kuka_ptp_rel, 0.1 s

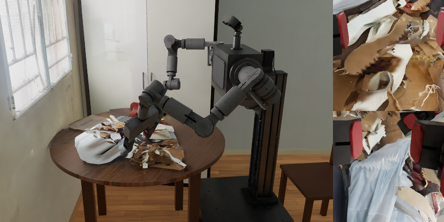R joints -2 71 -61 -91 -82 42 93, 500 -51 105, 36 87 -33, 30 23 93, 65. L joints -137 -81 122 -78 -63 86 15, 546 103 95, 8 -66 -75, -83 -45 32, 106. Camera 561 1777 880, -10 -93 -34, -99 10 0

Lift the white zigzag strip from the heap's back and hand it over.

R: PTP_REL {A1 0.17, A2 0.31, A3 0.11, A4 0.32, A5 0.13, A6 -0.32, A7 -0.90}
R: GRIP(60.9)
